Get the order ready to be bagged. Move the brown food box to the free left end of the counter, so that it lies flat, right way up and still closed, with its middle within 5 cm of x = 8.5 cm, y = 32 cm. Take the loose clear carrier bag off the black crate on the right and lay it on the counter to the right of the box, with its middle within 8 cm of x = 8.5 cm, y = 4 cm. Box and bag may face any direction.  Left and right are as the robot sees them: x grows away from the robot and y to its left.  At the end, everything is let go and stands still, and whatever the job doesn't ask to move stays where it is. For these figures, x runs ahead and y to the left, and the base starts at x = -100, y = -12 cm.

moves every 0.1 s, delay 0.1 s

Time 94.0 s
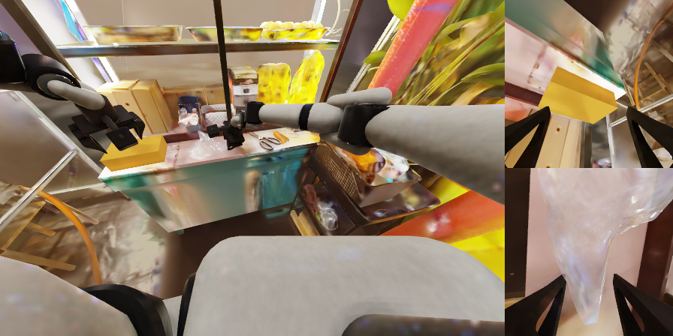C545 R473599385458587526466458584055e554532311 L404565339476595519436499423089e420502244

R498499499
R498498499
R498499499
R498499499
R498498499
hold
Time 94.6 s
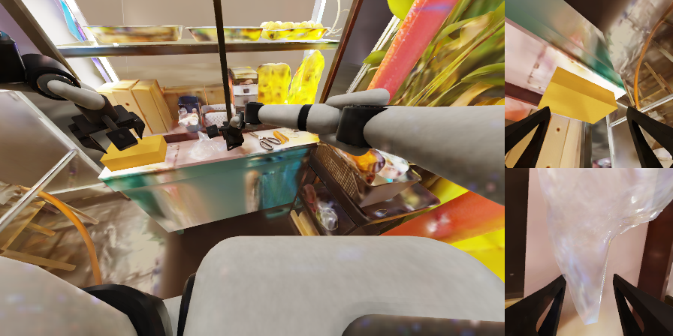C545 R472599385458587526466458584055e554533311 L404565339476595519436499423089e420502244

hold
hold
R500499501500500500520
R500499500500500500520
R500499500500500500513
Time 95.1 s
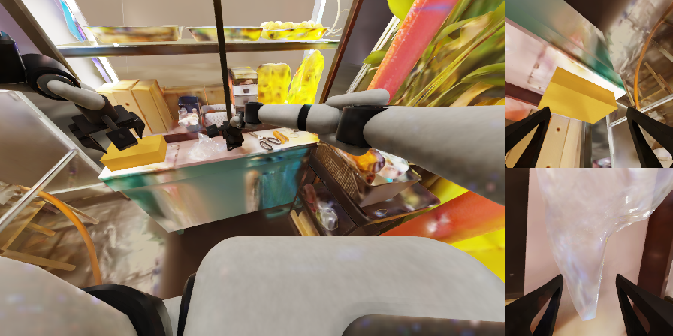C545 R472599385458587526466458584072e554533311 L404565339476595519436499423089e420502244

hold
hold
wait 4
R506488497
R511477494
